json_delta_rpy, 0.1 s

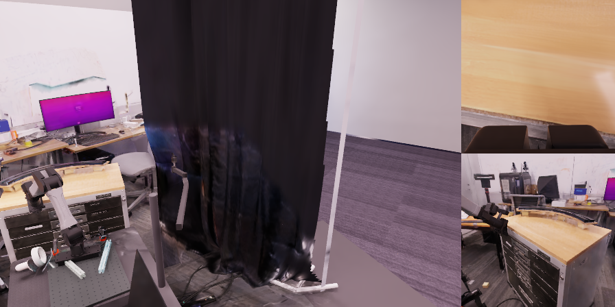R 472 228 -60, 75 15 -64, 19 -98 0, 0. Camera -1443 -194 904, 86 -37 -35, -40 -92 0

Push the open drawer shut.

{"arm": {"position": {"x": 3.7, "y": 0.1, "z": 0.0}}}
